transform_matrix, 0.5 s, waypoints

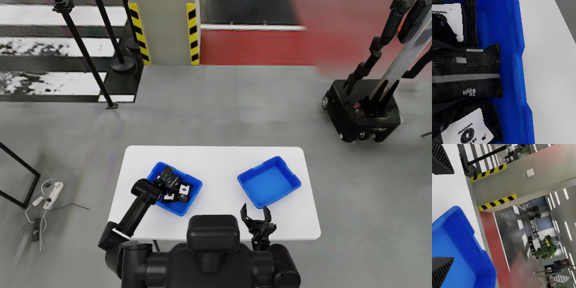R 372 -215 183, 99 4 -13, 0 -96 -29, 103. L 527 253 39, 48 -18 -86, -51 -86 -11, 69. Camera -120 -17 1431, 57 0 -82, 1 -100 0
right matrix: 0.134 0.002 0.991 0.372 -0.284 -0.958 0.040 -0.215 0.949 -0.287 -0.128 0.183; gripper: 0.103
left matrix: 0.719 -0.506 0.476 0.527 -0.487 -0.856 -0.175 0.253 0.496 -0.105 -0.862 0.039; gripper: 0.069

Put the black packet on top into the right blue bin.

right matrix: 0.237 0.265 0.935 0.398 -0.057 -0.957 0.286 -0.196 0.970 -0.121 -0.212 0.175
left matrix: 0.711 -0.521 0.472 0.524 -0.499 -0.847 -0.183 0.247 0.495 -0.105 -0.863 0.084; gripper: 0.028
